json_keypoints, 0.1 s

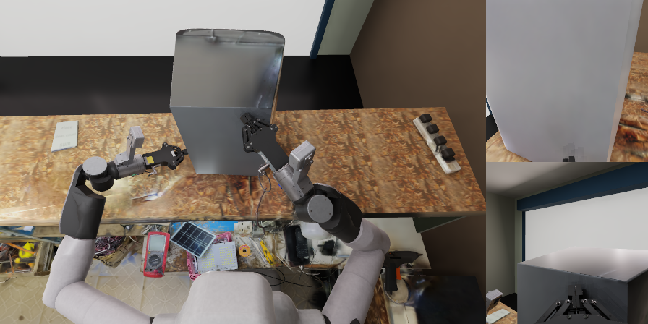R 442 -19 699, 74 59 31, 62 -78 0, 0. L 504 165 430, 42 -85 -31, -90 -44 0, 0. Camera 79 -3 1207, 44 -2 -90, -2 -100 1
{"right": {"points": [352.8, -90.7, 662.4, 435.8, -11.5, 699.1, 448.3, -27.1, 699.2]}, "left": {"points": [453.5, 267.1, 467.2, 495.3, 160.4, 430.2, 513.2, 169.2, 430.3]}}

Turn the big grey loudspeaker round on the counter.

{"right": {"points": [367.9, -98.2, 668.6, 451.0, -19.3, 705.4, 463.5, -35.0, 705.4]}, "left": {"points": [454.8, 261.3, 471.9, 496.5, 154.6, 435.0, 514.4, 163.4, 435.1]}}
